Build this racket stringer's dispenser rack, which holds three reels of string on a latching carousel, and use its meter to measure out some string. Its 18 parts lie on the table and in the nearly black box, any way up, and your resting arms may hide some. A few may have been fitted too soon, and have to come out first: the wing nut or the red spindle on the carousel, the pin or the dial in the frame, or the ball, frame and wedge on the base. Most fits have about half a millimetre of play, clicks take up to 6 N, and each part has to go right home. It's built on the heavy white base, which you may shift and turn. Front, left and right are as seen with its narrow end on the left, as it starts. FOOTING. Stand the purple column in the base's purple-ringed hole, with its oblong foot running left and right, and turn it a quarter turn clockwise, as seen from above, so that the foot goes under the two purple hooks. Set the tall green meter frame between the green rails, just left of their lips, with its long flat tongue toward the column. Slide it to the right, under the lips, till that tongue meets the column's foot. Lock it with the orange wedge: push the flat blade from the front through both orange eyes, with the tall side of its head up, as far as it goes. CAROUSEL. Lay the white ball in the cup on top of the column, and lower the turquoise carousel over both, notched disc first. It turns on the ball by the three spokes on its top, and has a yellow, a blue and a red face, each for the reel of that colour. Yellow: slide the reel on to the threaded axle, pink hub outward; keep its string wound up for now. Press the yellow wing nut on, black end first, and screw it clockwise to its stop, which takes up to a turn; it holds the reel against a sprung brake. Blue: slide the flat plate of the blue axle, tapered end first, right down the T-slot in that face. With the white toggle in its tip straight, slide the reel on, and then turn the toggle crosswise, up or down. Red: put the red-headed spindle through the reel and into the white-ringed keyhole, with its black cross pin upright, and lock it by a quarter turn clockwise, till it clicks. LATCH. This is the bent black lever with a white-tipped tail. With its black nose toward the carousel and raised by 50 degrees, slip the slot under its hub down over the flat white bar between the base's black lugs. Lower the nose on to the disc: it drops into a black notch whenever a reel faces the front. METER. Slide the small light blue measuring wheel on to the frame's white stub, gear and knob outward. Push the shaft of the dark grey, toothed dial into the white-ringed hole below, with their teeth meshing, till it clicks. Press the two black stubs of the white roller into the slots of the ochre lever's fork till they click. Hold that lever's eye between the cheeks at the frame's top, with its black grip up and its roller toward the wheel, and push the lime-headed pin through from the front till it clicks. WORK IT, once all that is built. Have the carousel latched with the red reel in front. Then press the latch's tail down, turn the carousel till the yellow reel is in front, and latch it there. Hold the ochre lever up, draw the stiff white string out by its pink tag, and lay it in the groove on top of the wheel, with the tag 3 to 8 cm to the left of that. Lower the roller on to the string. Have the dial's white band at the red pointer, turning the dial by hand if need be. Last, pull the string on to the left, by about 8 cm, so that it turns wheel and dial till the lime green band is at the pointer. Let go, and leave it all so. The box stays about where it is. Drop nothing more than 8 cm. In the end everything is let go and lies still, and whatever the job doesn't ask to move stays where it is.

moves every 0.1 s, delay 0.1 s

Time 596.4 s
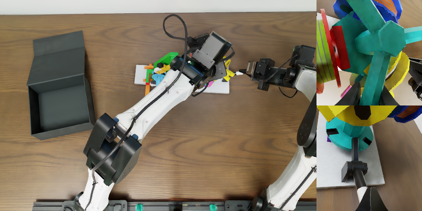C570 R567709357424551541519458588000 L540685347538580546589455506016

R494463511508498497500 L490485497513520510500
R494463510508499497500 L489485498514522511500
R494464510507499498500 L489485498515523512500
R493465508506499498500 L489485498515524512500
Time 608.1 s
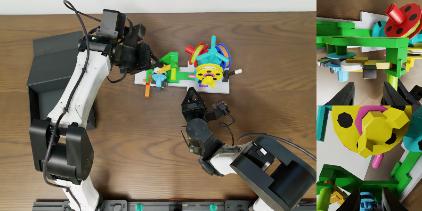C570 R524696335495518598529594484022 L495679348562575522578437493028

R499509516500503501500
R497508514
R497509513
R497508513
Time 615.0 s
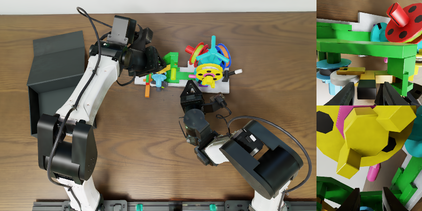C570 R523699342497518598526595483022 L500685349562574524577437495022

L501499500500501499485
L501498500500501499485
L501499500500500499485
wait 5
R500500503
R500501506
R500502508
R501503510
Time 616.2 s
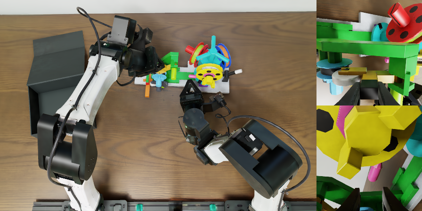C570 R523699343497518598526595483022 L500685349562575524578437495016

R501503510
R501502508
R500501504
R500500502
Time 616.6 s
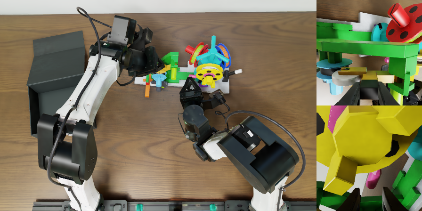C570 R523700345498518598526595483022 L500685349562575524578437495016

hold
hold
hold
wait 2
R500501505
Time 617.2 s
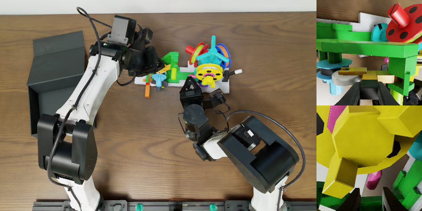C570 R523700346497518598526595483022 L500685349562575524577437495016

R500501508
R500502509
R500503507
R500503507
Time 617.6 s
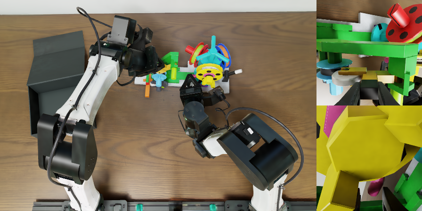C570 R523700348497518598526595483022 L500685349562574524577437495016

R500503508
R500502507500499500500
R500502504
R499501501
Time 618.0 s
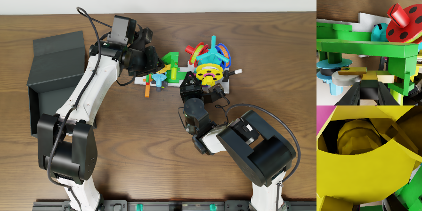C570 R523700350497518598526595483022 L500685349562574524577437495016

hold
hold
R499500500501500501478
R499500500501500501478
